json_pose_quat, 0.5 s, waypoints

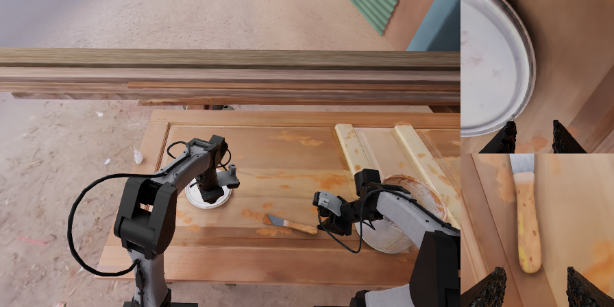R 265 -218 74, 16 48 -86, 93 -36 -2, 46. L 338 144 83, 1 -2 -100, -91 -42 0, 28. Camera -85 70 809, 65 1 -76, 2 -100 0
{"right": {"position": [0.265, -0.218, 0.074], "rotation": [0.155, -0.797, -0.546, -0.209], "gripper": 0.046}, "left": {"position": [0.338, 0.144, 0.083], "rotation": [0.007, 0.843, -0.537, 0.010], "gripper": 0.028}}

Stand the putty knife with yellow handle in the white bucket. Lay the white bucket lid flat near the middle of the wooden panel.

{"right": {"position": [0.264, -0.205, 0.066], "rotation": [0.183, -0.760, -0.579, -0.231], "gripper": 0.045}, "left": {"position": [0.346, 0.136, 0.076], "rotation": [0.000, 0.821, -0.571, 0.000]}}
